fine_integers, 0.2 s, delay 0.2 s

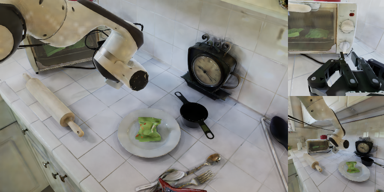R 756 95 91, 48 83 -28, 87 -50 1, 26. Camera 124 -555 659, 59 45 -67, 60 -80 0
75640,9456,9096,-18380,-10682,-13896,2581

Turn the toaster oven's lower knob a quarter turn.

76717,10353,8042,-18167,-10309,-14090,2609
